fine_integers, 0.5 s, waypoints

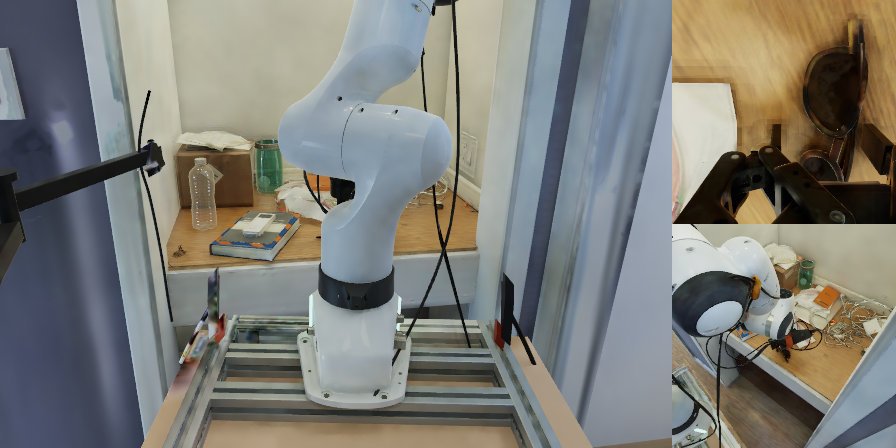R 481 22 10, 0 0 -100, -97 25 0, 66. Camera -694 19 506, 93 2 -36, 2 -100 0
48086,2241,979,-19168,24865,40,6569

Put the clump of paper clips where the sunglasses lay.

47586,4158,7785,-19179,24882,27,6572
